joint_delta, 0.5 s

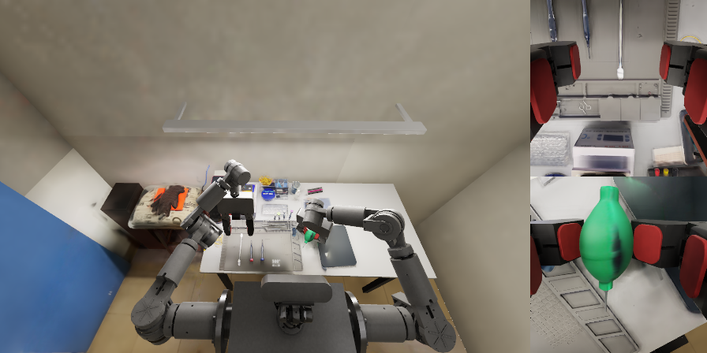R joints 25 108 -39 -68 -55 -68 -79, 451 -205 30, 10 -15 -98, -53 -84 8, 15. L joints -165 -103 136 -48 -55 119 129, 434 216 120, -20 0 -98, 5 100 -1, 106. Camera -59 67 1219, 63 1 -78, 1 -100 0

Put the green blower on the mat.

R511498508504506487494491 L500500500500500500500499
